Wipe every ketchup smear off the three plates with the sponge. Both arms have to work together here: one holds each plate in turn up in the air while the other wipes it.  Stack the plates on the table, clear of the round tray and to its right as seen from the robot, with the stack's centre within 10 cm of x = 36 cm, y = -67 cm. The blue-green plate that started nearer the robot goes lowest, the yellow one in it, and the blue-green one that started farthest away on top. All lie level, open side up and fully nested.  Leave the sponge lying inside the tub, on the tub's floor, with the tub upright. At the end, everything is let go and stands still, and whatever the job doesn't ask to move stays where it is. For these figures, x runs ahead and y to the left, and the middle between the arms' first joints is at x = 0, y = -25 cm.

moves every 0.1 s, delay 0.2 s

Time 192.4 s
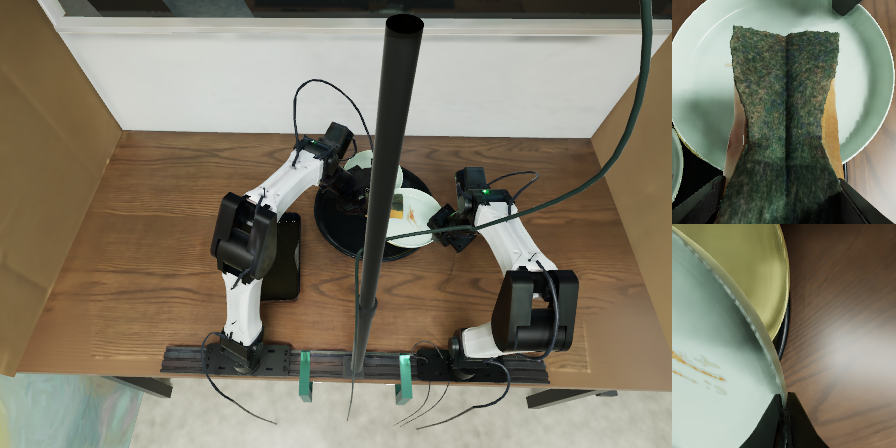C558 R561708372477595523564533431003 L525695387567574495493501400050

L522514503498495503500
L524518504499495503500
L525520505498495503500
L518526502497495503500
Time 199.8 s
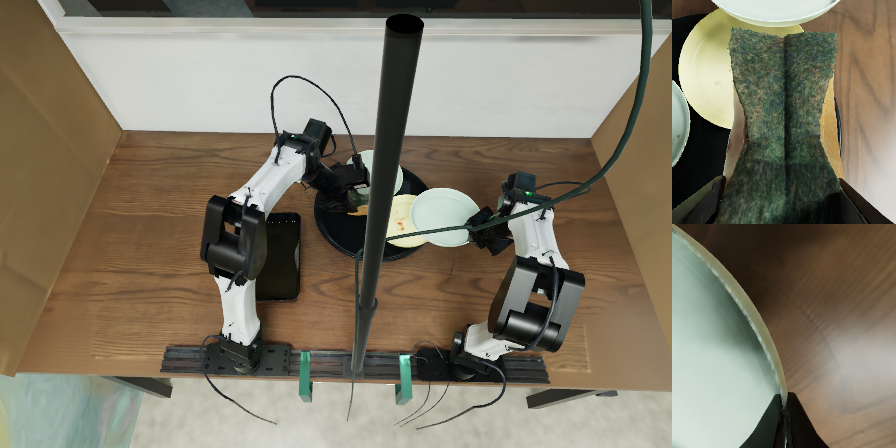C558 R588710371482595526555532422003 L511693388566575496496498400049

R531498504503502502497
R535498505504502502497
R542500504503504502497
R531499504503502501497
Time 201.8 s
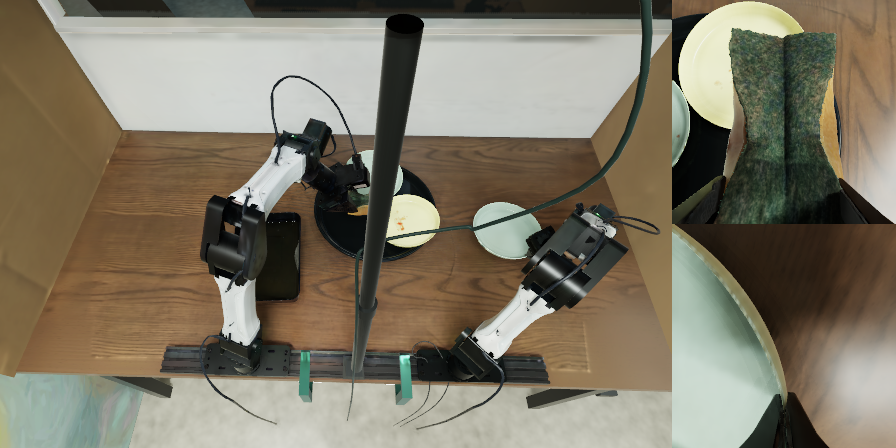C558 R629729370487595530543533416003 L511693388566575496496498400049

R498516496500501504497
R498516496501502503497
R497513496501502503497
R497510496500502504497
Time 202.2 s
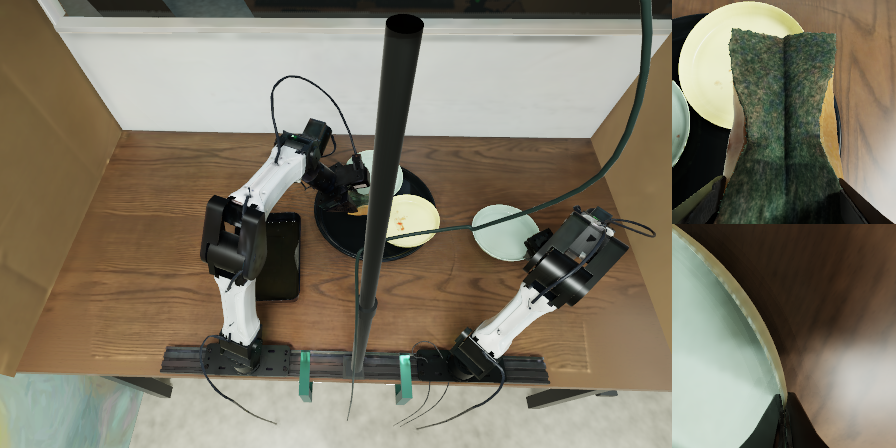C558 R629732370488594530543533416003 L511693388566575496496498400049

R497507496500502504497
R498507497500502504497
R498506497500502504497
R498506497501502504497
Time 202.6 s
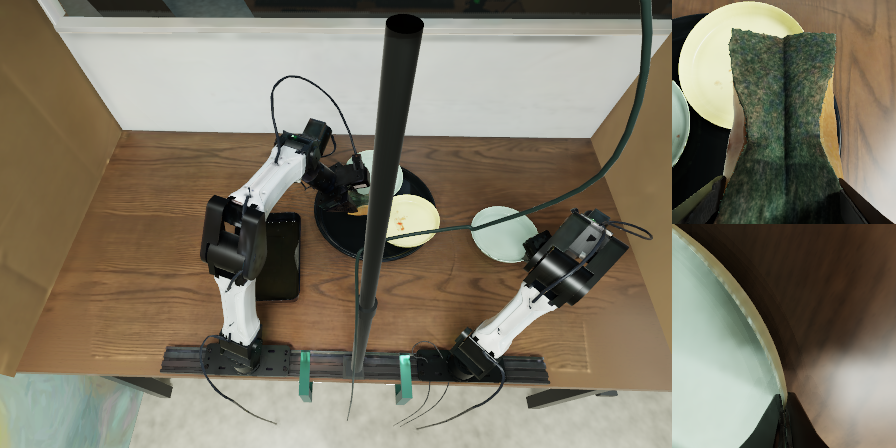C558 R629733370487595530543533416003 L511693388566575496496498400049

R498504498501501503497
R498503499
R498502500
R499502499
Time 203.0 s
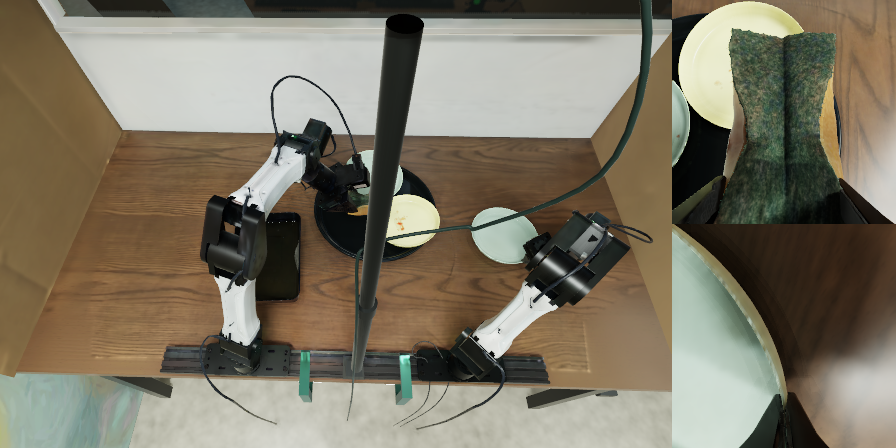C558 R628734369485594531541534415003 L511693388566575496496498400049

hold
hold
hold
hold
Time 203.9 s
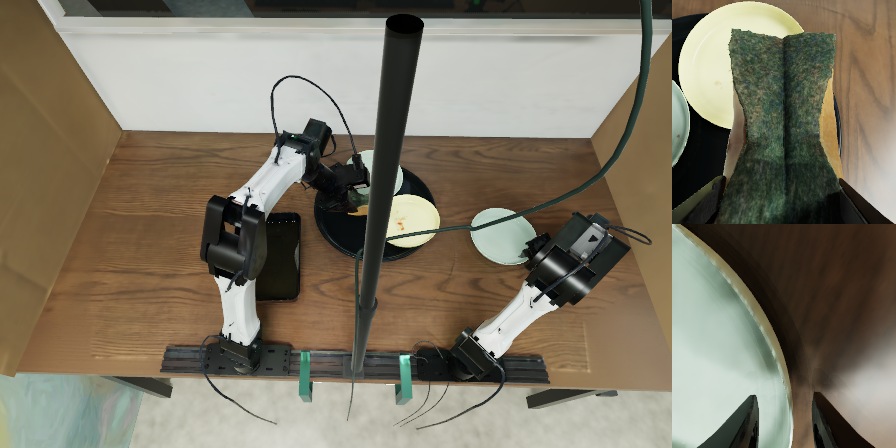C558 R628735369484594531541535416027 L511693388566575496496498400049

hold
R501484500
R500468500
R493450506501498497505
R488435514504496492505
R478444518504494491500
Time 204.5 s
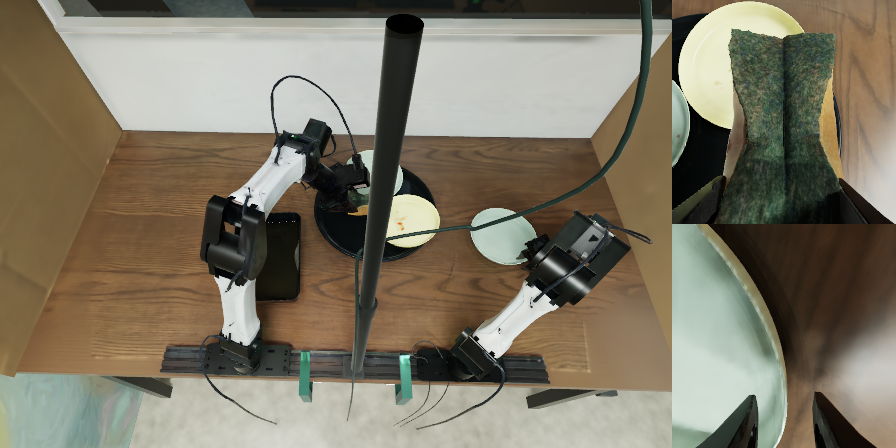C558 R625731367479594526539533414029 L511693388566575496496498400049

R471461519503493491500
R466477515500494493500
R477485508499497495500
R474490504499498496500
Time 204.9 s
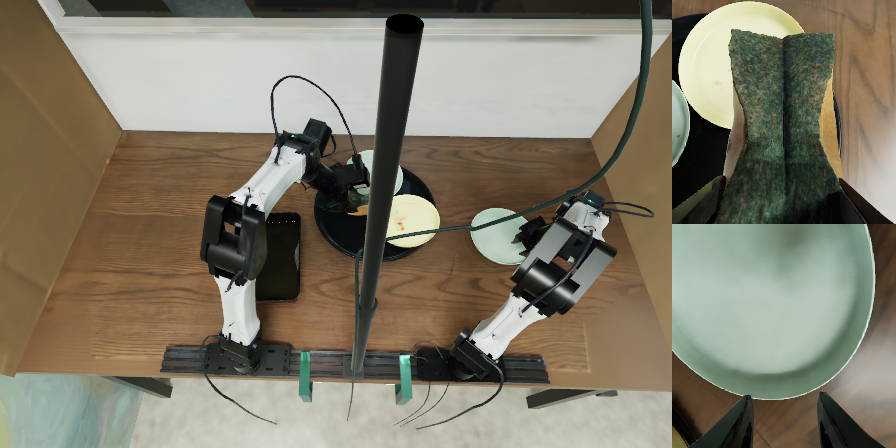C558 R615718373482594528549533420031 L511693388566575496496498400049

R468494503498497496500
R459495504497495496500
R472494504499497496500
R474494504499498496500
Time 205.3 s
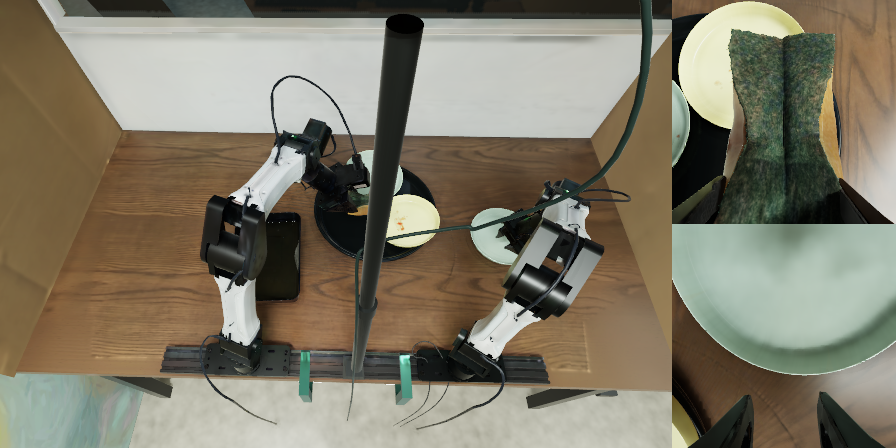C558 R602717376481595524556530423031 L511693388566575496496498400049

R470495505499497495500
R461495507499495495500
R474494505500498496500
R475494505501499496500
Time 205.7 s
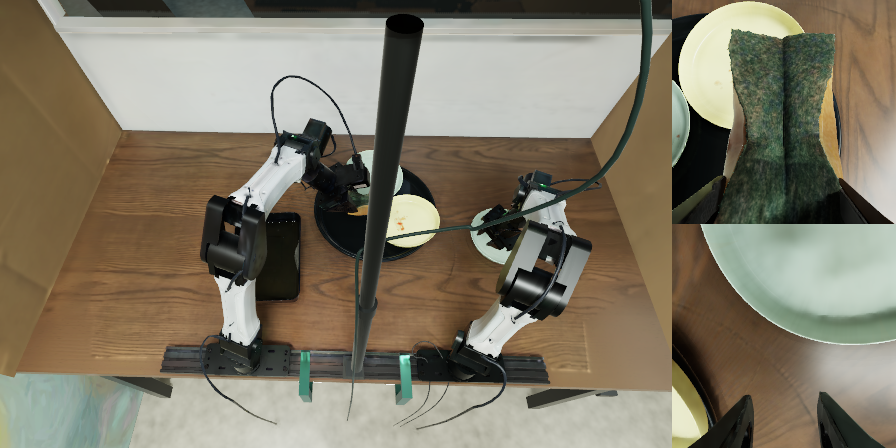C558 R591717378481596520562527427031 L511693388566575496496498400049

R471494506500497495500
R464494507500496495500
R474493506501498495500
R481493506501499496500
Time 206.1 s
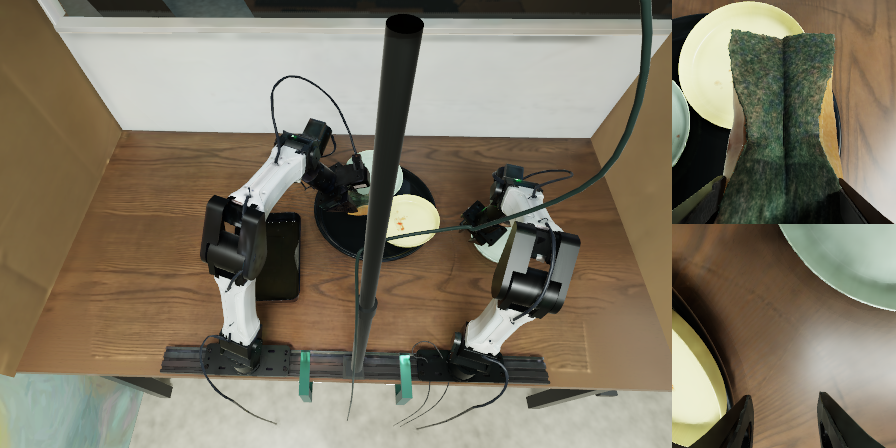C558 R580718380482597517568524430031 L511693388566575496496498400049

R484493507502499496500
R484493508502499496500
R486492509502499496500
R489492510502500496500
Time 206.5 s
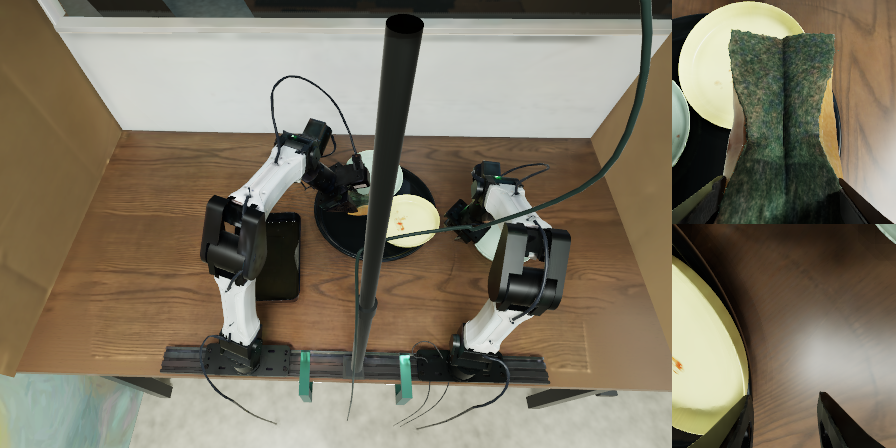C558 R573718380483597514570522433031 L511693388566575496496498400049

R492492510502500497500
R493493510502500497500
R493493509502500497500
R493493509502500497500
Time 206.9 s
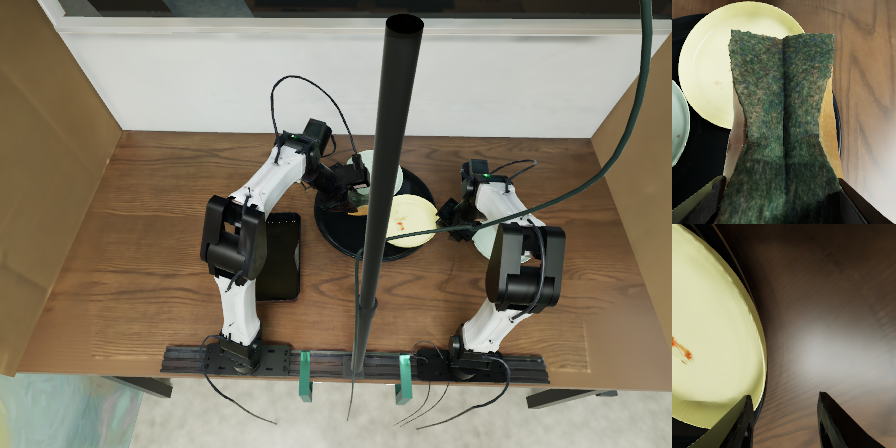C558 R570718381483598514572522434031 L511693388566575496496498400049

R493492509502500497500
R496492509502500497500
R498492508502501497500
R500493506502501497500
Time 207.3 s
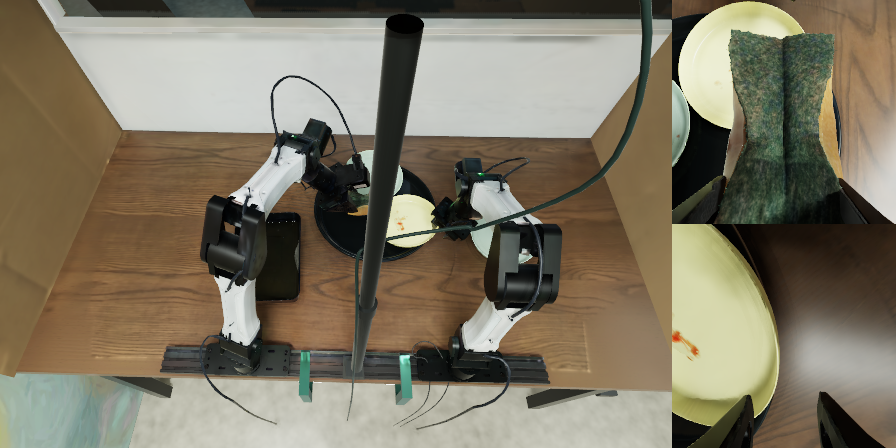C558 R568718382484598514573521435031 L511693388566575496496498400049

R501493506502501498500
R501493505502501498500
R501493505502501498500
R501494505
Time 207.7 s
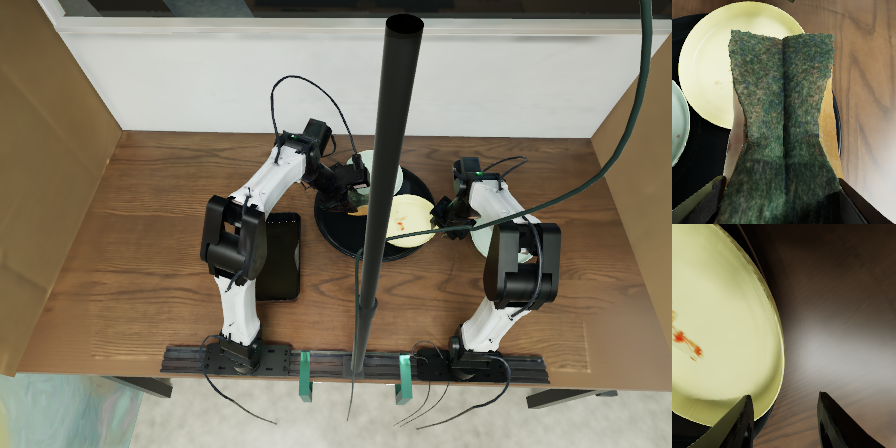C558 R568717383484598514572521434031 L511693388566575496496498400049

R500495503
R500497502
hold
hold
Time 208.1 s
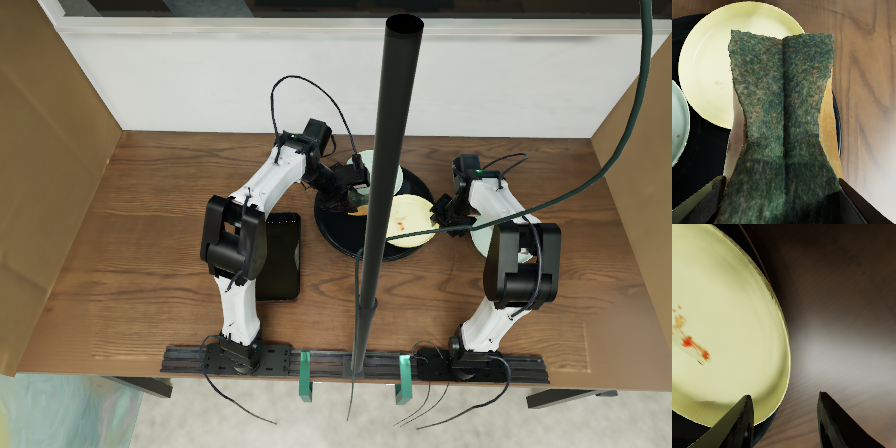C558 R568716384486598515572520434031 L511693388566575496496498400049

hold
R499510503
R497522506
R496530506
R497536498496500500500
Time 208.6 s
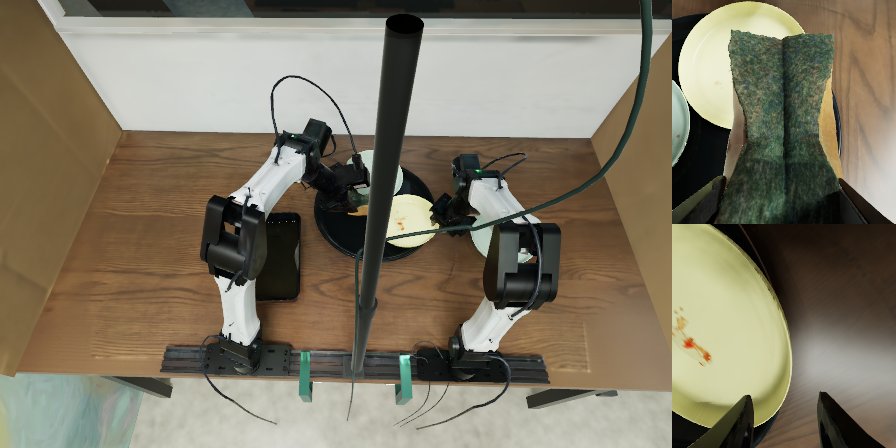C558 R567717387486597519572523435031 L511693388566575496496498400049

R497536493495500500500
R498534493496500500500
R498526491496500500500
R500519489495500500500
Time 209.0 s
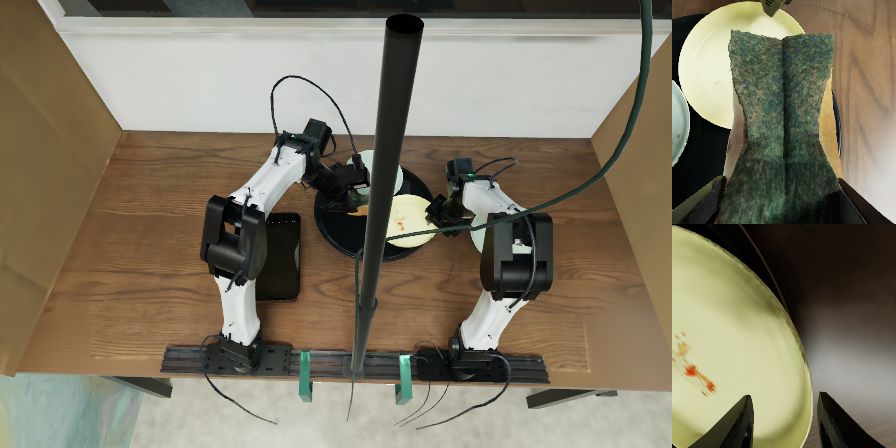C558 R566724389486597519573523435031 L511693388566575496496498400049

R500513490496500500500
R500512491497500500500
R500512491497500500500
R500512491496500500500
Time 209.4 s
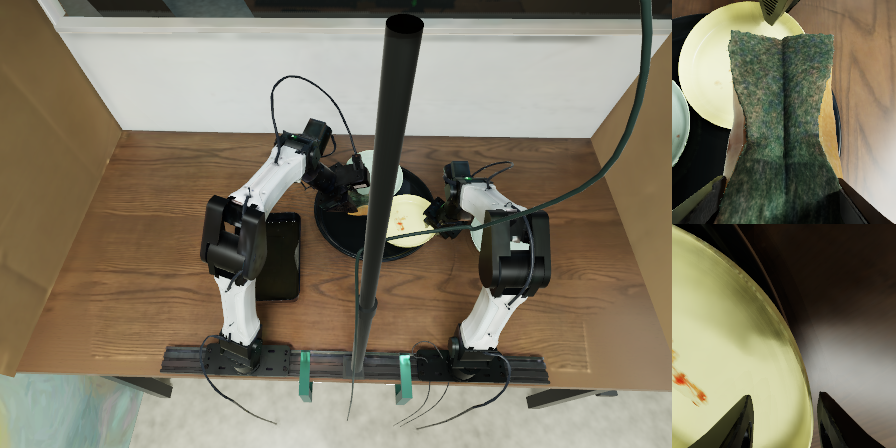C558 R566726389486597518573522435031 L511693388566575496496498400049

R500510493497500500468
R500506495498500500468
R500503497499500500489
R500502498
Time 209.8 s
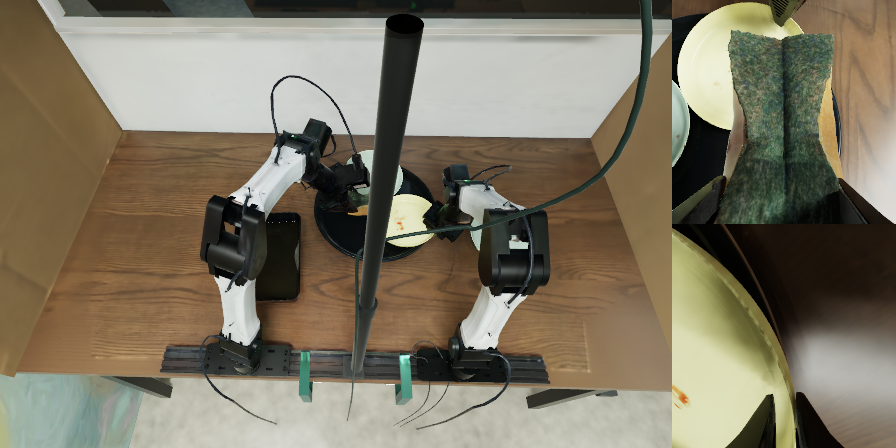C558 R566729387486598516573521434002 L511693388566575496496498400049

R500501498
R500501498
R502484496
R503467494500501501498
R500450488503502503498
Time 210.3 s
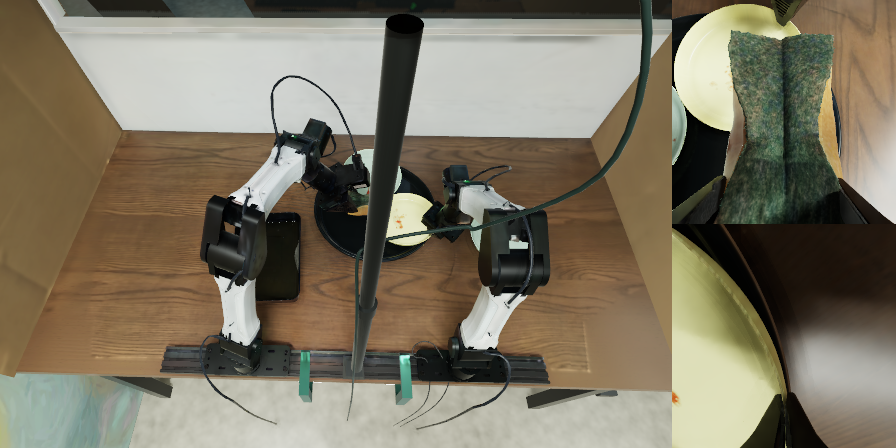C558 R566729387486598515573520434002 L511693388566575496496498400049

R496437490509504505498
R493441495513505507498
R492456496512505507498
R491472493508504507498
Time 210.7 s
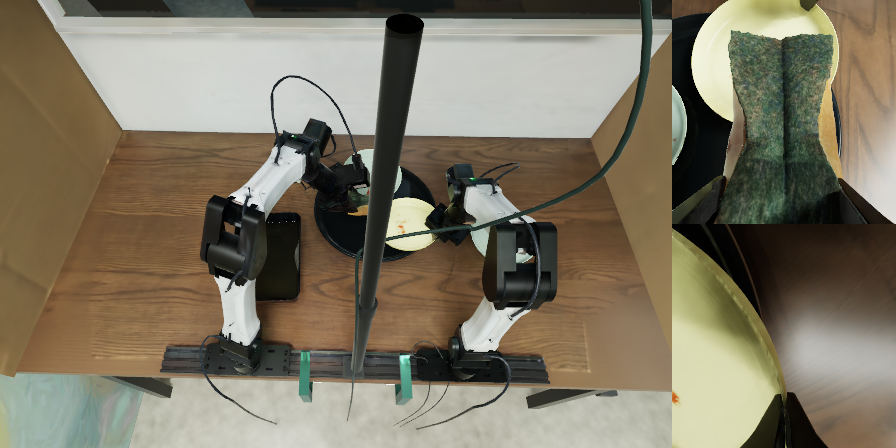C558 R566717378485598513571520432002 L511693388566575496496498400049

R491483489504503507498
R492485490503503506498
R492484493504503506498
R493484494504502505498
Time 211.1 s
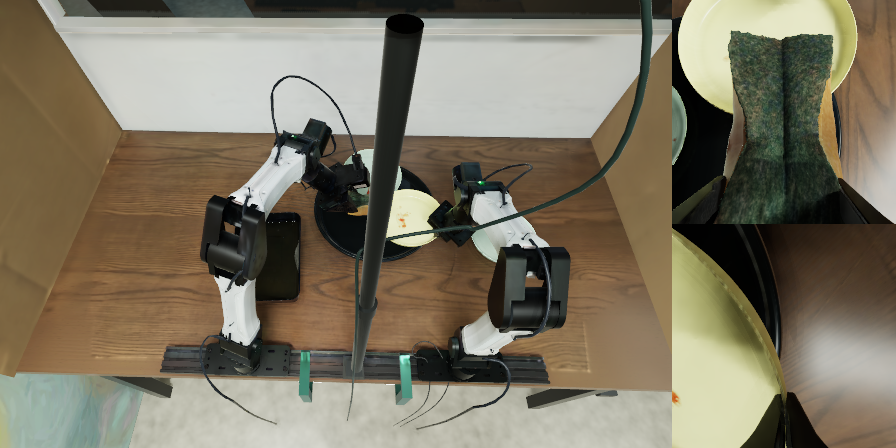C558 R564712375482597519568526431002 L511693388566575496496498400049

R492484494504501505498
R492485493504501505498
R492486494504501505498
R493487497503501504498
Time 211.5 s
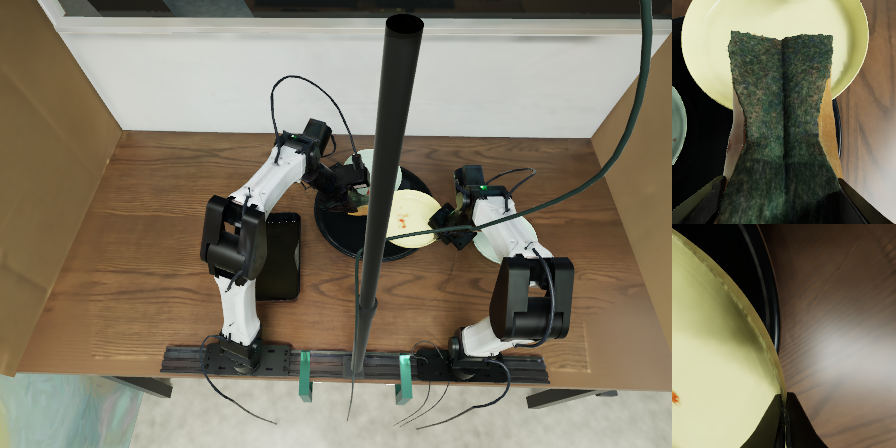C558 R563710373481596521565528430002 L511693388566575496496498400049

R494488499503500504498
R494489500503500504498
R495489501503499503498
R495489501503499503498
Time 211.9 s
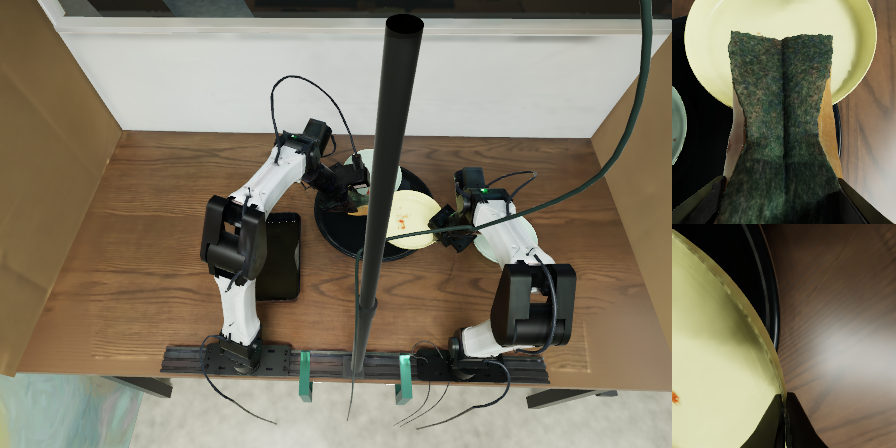C558 R563710372480596521564529429002 L511693388566575496496498400049

R496490501503499503498
R497492502503500502498
R498495502
R500497502
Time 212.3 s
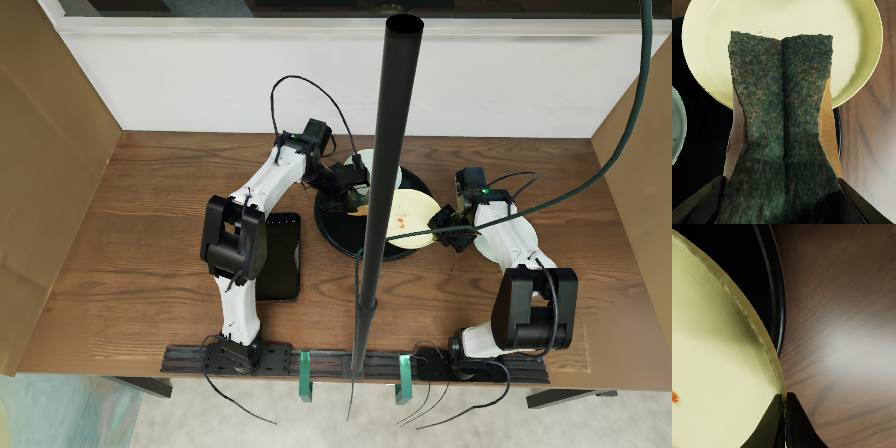C558 R562708372478595523564532430002 L511693388566575496496498400049

R500498502
R500498502
R500498502
R500498502
R500498502
R500498502
R500498502
R501498502
R501499502
hold
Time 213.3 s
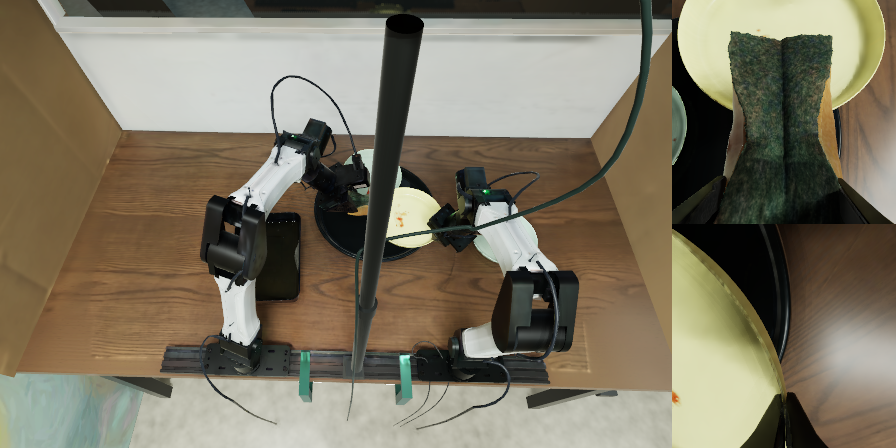C558 R561708372477594524563533430002 L511693388566575496496498400049

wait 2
L515503500
L530506499501500501500
L532508499
L537513498498498503500
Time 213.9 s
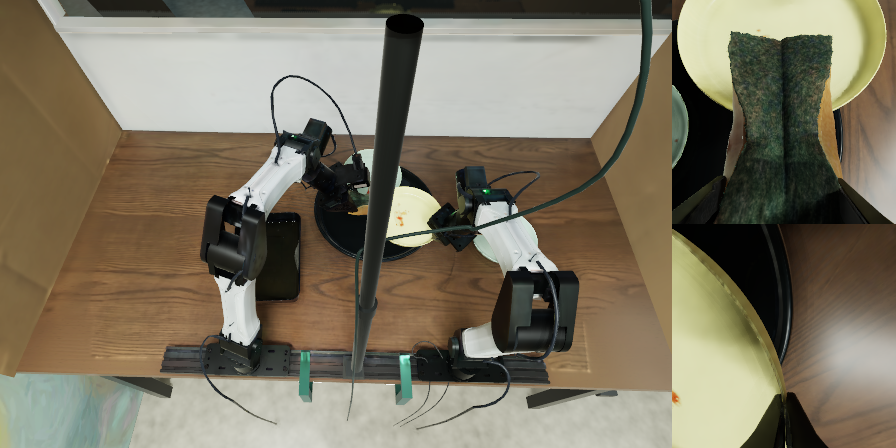C558 R561707372477594524563533430002 L514692388567574498496501400049

L538517502497497503500
L541520503497497504500
L541524504498497503500
L539526506499496503500
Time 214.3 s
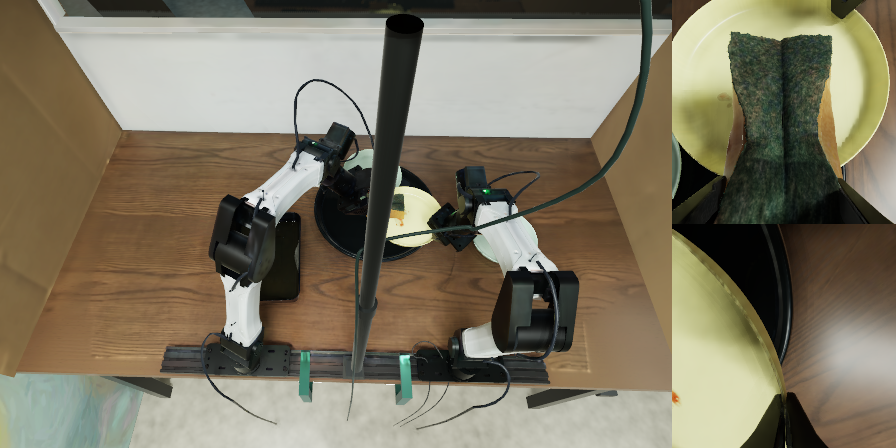C558 R561707372477594524563533430002 L526695386566575496494500400049

L529523506499496503500
L519527506498496503500
L513528507500497502500
L508531505499498502500
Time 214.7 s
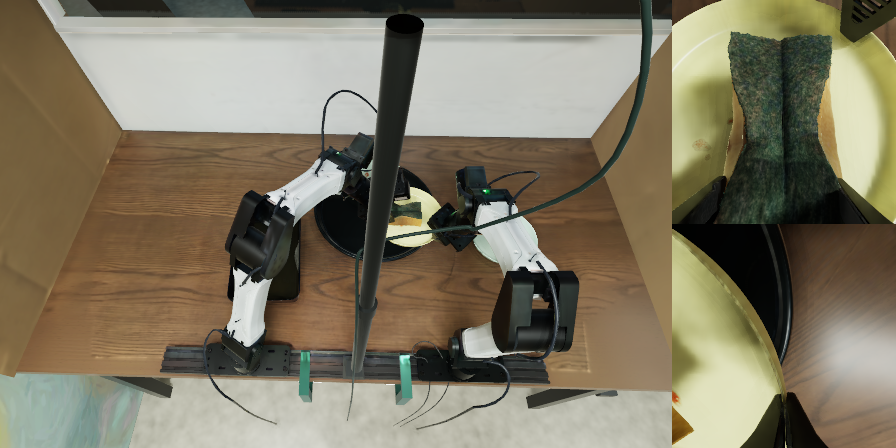C558 R561707372477594524563533430002 L536701386566575497495500400049

L504538499497499504500
L505532508497499504500
L507523518498499504500
L509514525
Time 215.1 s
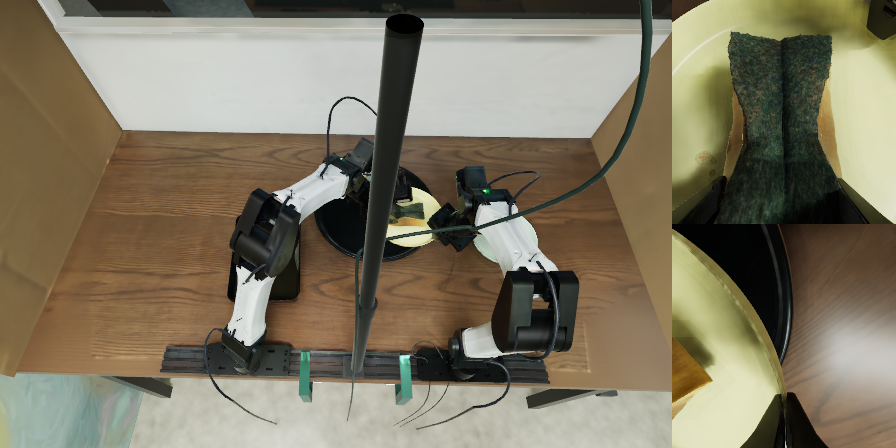C558 R562707372478595524564533430002 L537708388566575497496500400049

L509511525
L505511510
L501511496
L499511479
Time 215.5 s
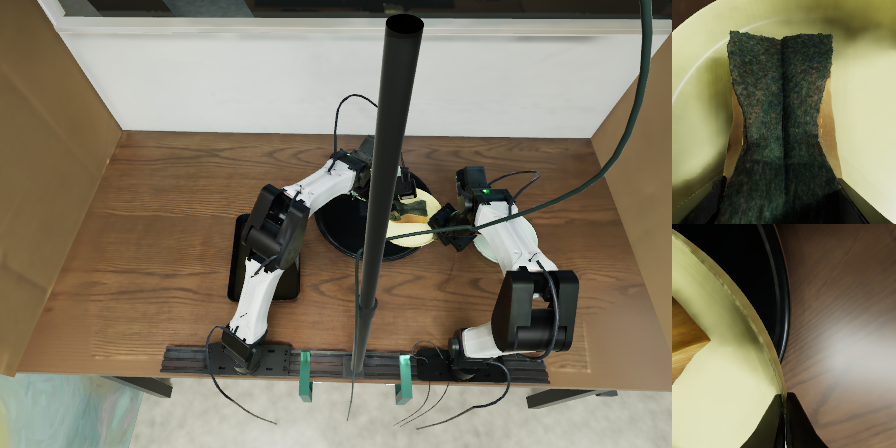C558 R562708372478595524564532430002 L540708392566575497496499400049

R498499500 L498510466
R498498500 L498509465498499504500
R498498500 L501510471498499504500
L500510492499498504500
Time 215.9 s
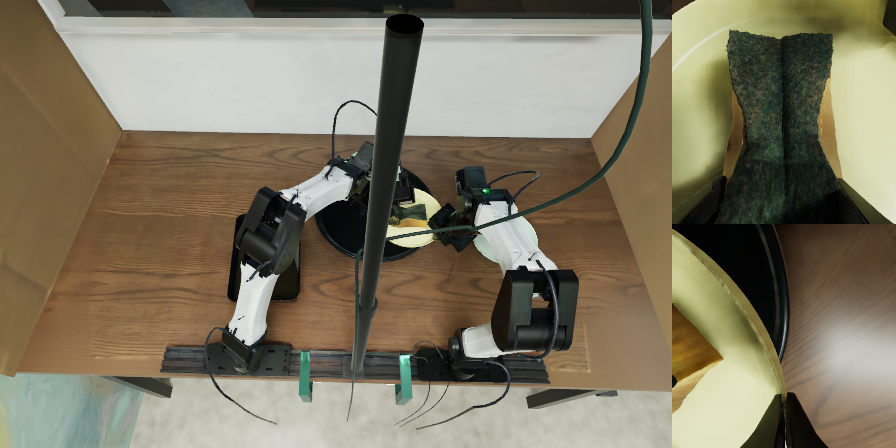C558 R562708372478595523564532430002 L539709385567575497496500400049

L497509507500498504500
L496509521500498503500
L496508532500499503500
L496509534
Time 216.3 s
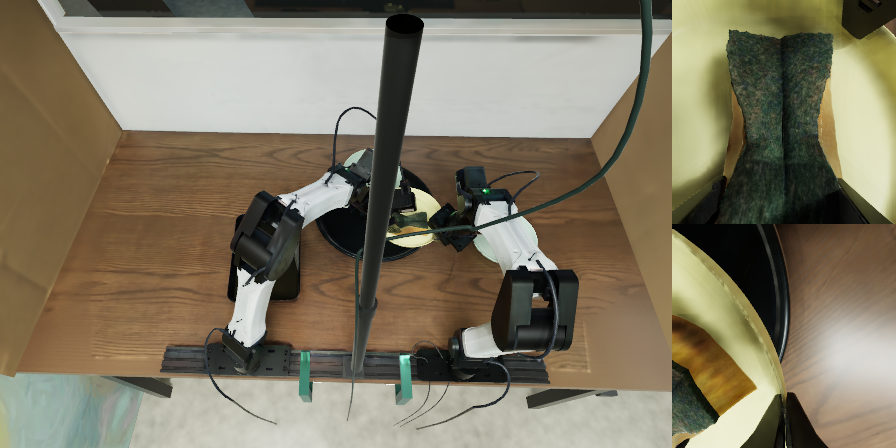C558 R562708372477595523564532430002 L539708384566575496496499400049

L496510528
L498510510
L500510498
L500510485
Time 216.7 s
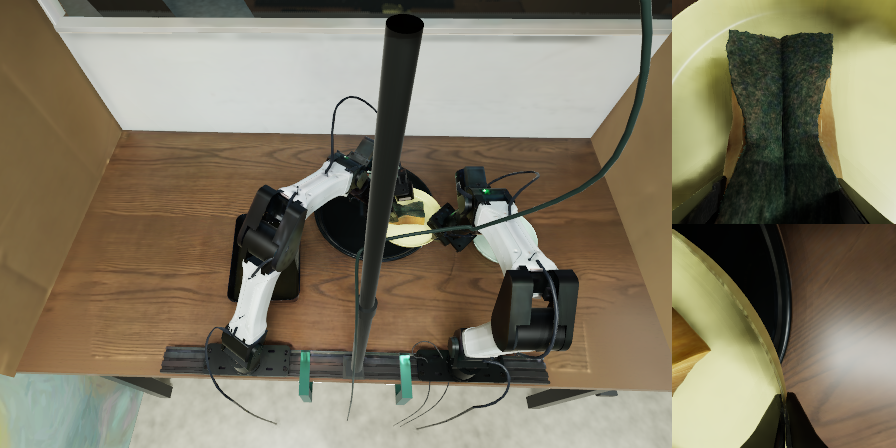C558 R561708372477594523563533430002 L538709391565576498497499400049

L500510475
L498510474499499503500
L501510477498499504500
L497510492498499504500
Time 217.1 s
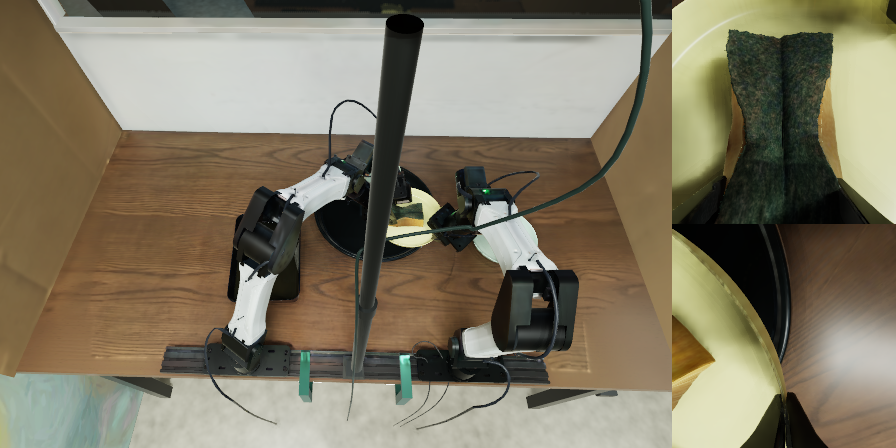C558 R562708372477595523564532430002 L537709386567574498496501400049

L493510505499499504500
L495489506499499503500
L499467505
L493454507
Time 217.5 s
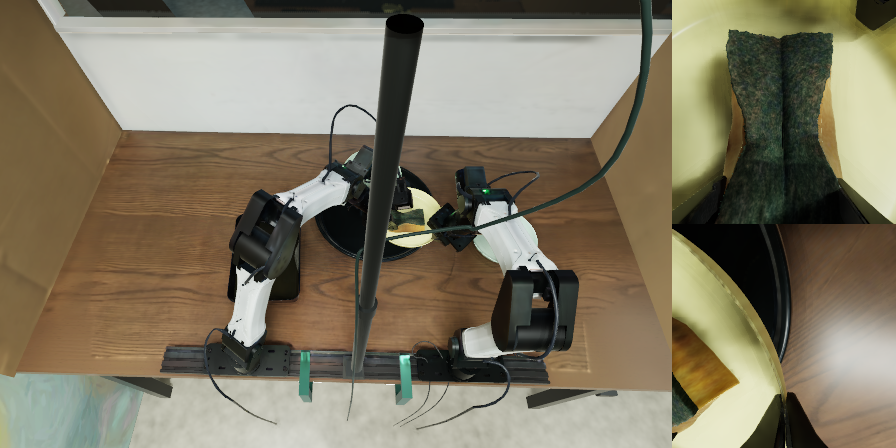C558 R561707372477595524564533430002 L537708384565576496496498400049

R501503499 L487446511505500499500
R501505498 L473461511506500498500
R501505498 L467471512507500496500
R501505499 L465482508506501496500
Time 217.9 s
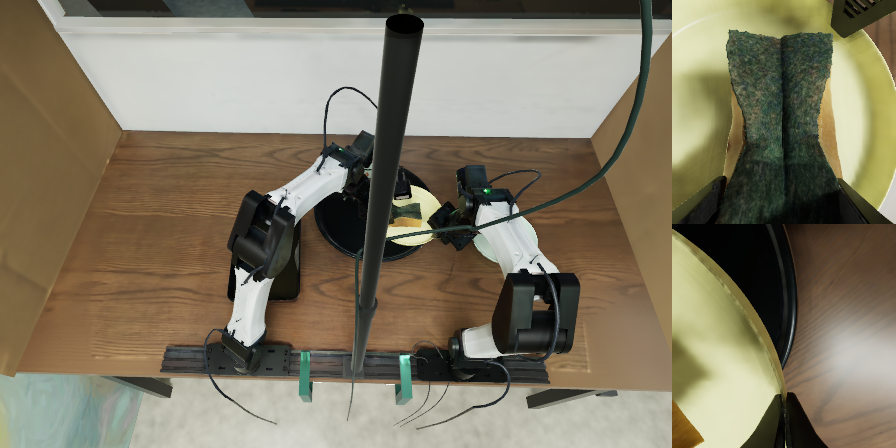C558 R561706373477594525564534431002 L531697385562578494498494400049

R501505498 L475493501502503498500
R501505498 L480499497501504499500
R501505498 L483499497501504498500
R501505498 L482499497501503498500
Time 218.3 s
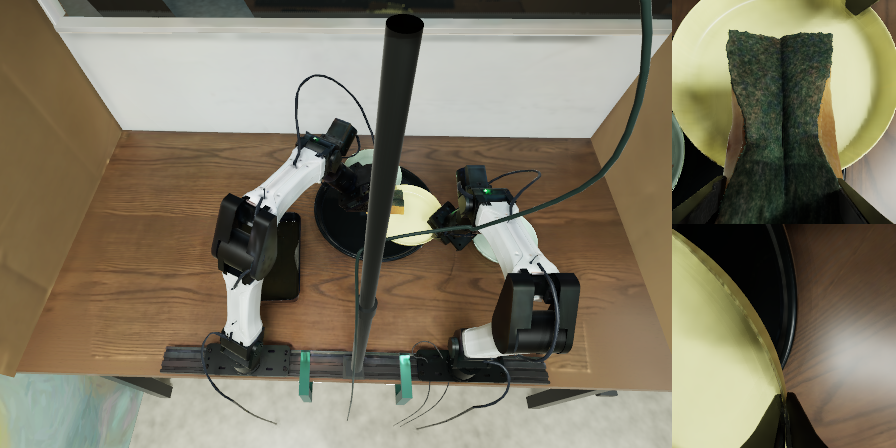C558 R561706373477594525564534431002 L521693388564577498499498400049

R500504498 L484496498502502498500
R500504498 L488495497502502498500
R501503498 L491496497501502498500
R501503498 L492496498
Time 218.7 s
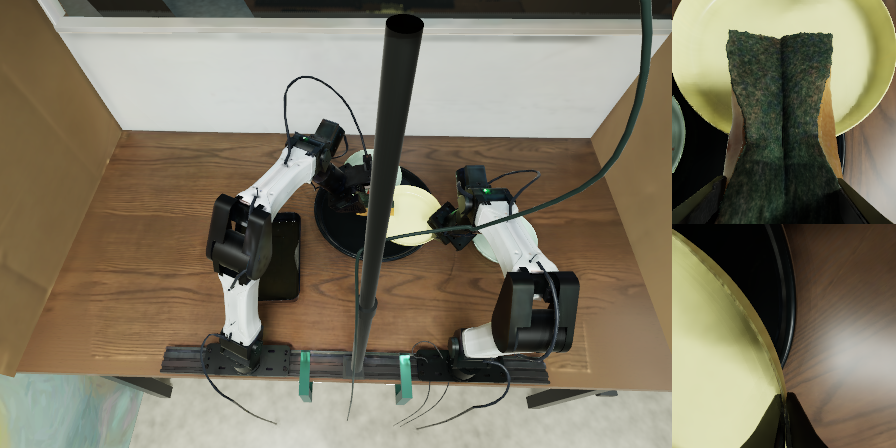C558 R561707373477594525564534431002 L515693388564577498499498400049

R500502498 L492497498
R500502498 L491497498
R501502498 L492497497
R501502499 L495497497
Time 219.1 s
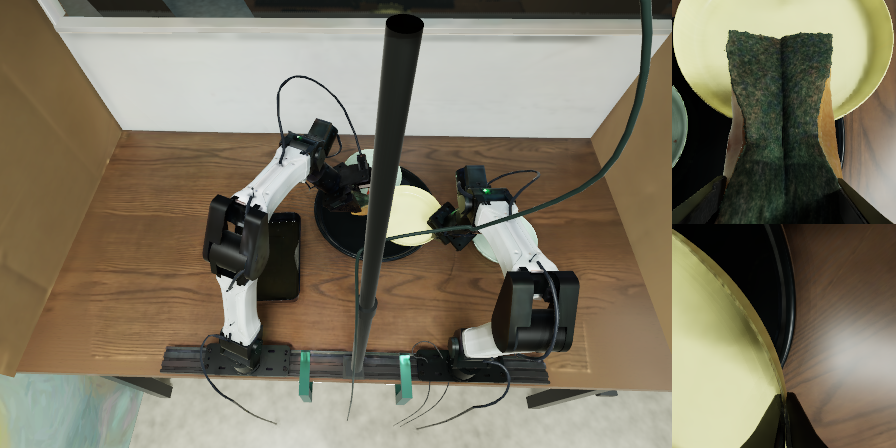C558 R561707373477594524564533431002 L512693388564576497498498400049

L498497497
L500497497
L500497497
L500497497
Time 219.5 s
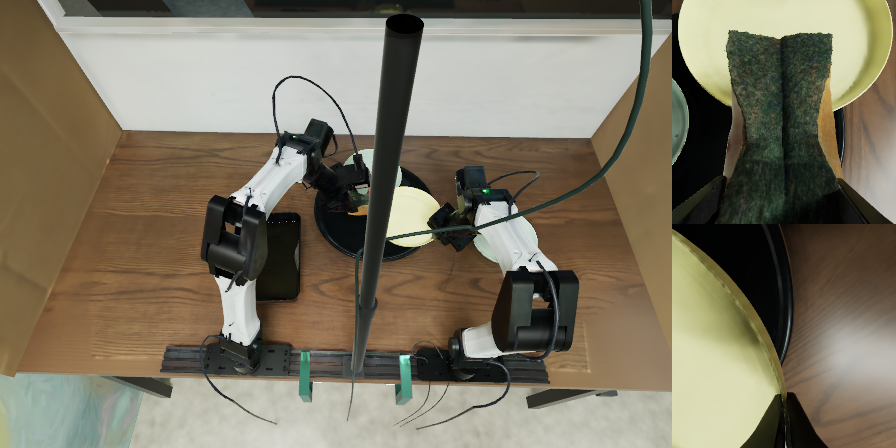C558 R561707372477594524564533430002 L511693388565576497498499400049

L500497497
L500497498
hold
hold
hold
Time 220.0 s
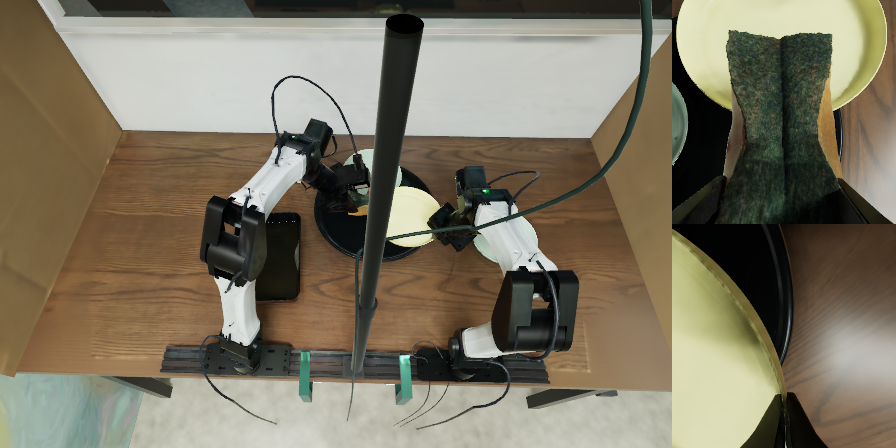C558 R561707372477594524564533430002 L511693387565576497497499400049

hold
R515501499500502500498
R530503499500503500498
R532503499500503500498
R532503498500501500498
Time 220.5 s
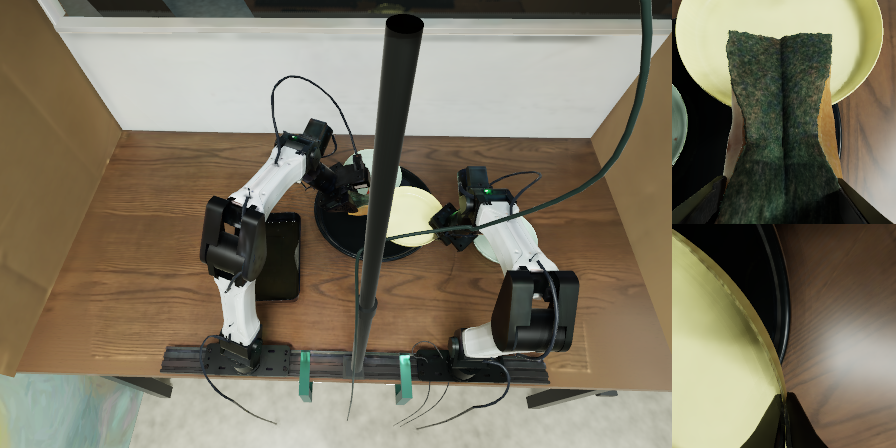C558 R566708372479594525561533428002 L511693387566575497497499400049

R533504497499501501498
R538504496499501501498
R526502497
R526499500502499501498
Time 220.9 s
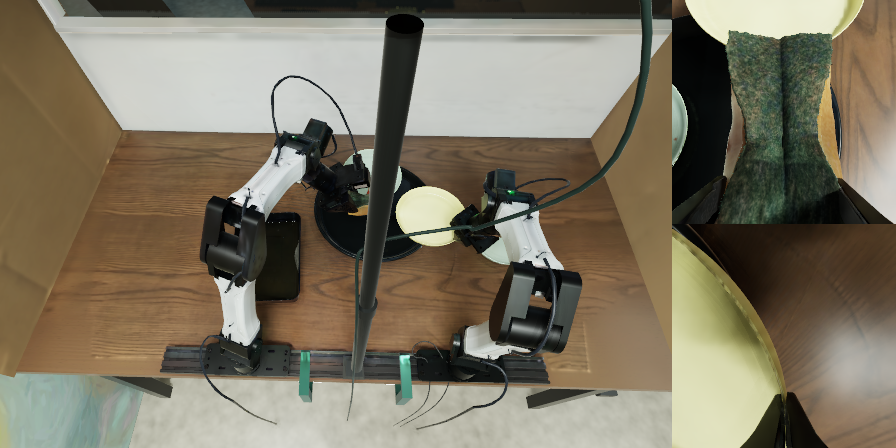C558 R579710371481595525556531423002 L511693387566575497497499400049

R530498501502500501498
R538498502502501501498
R527495504
R529492507504499500498
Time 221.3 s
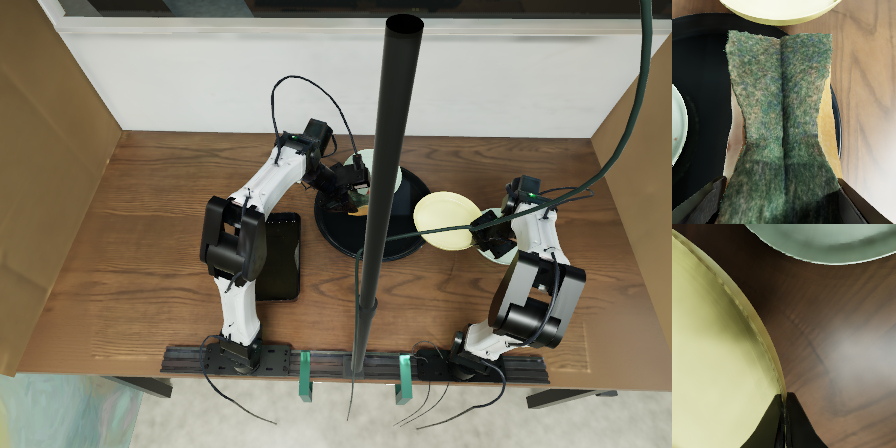C558 R590713369482596523552529419002 L511693387566575497497499400049

R533492508505500500498
R541494507504502500498
R529493507504500500498
R530492507504500500498
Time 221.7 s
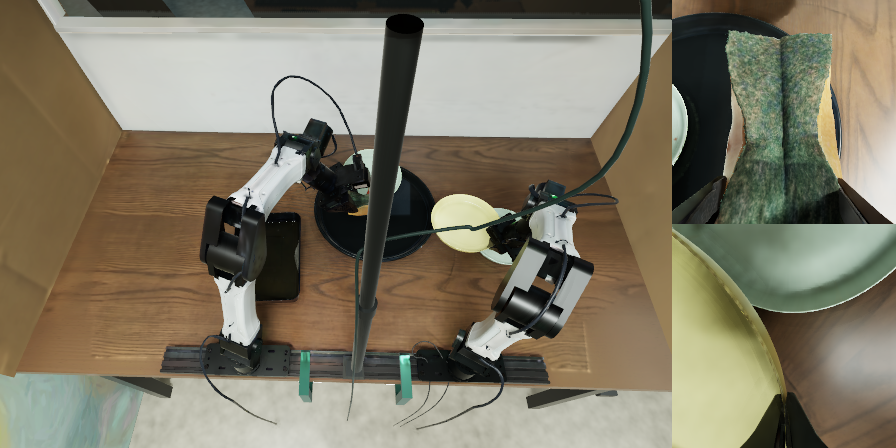C558 R603714369483596524548529417002 L511693387566575497497499400049

R534492507505500500498
R543494507504502499498
R530493506504500499498
R529498506504500500498
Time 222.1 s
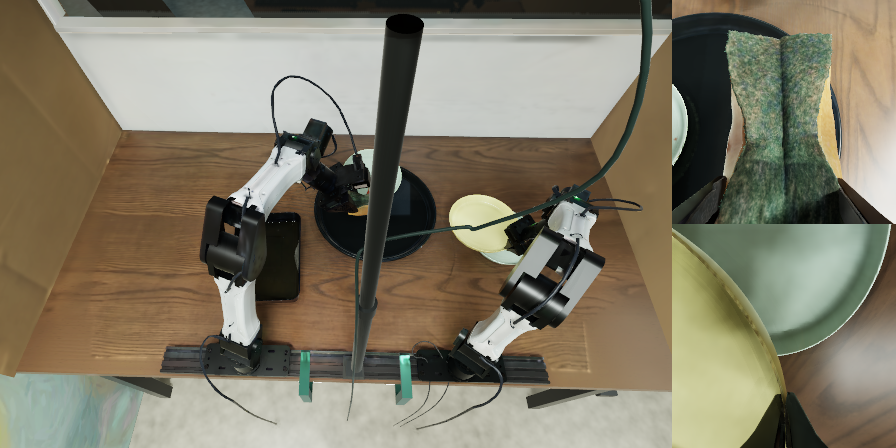C558 R615716368484596525544529415002 L511693387566575497497499400049

R532503506504501500498
R537508506504502500498
R528503507504501499498
R518505509505499498498
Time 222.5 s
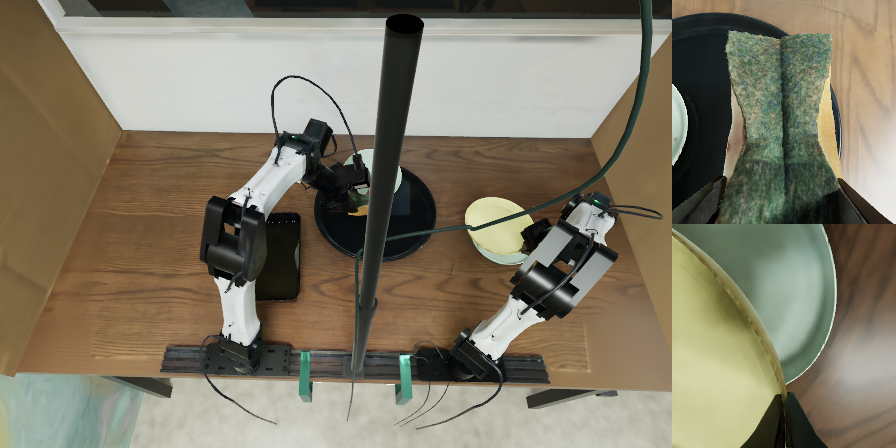C558 R623719367484596525540529413002 L511693387566575497497499400049

R511507510505498498498
R507511508504498499498
R502513503
R500513500
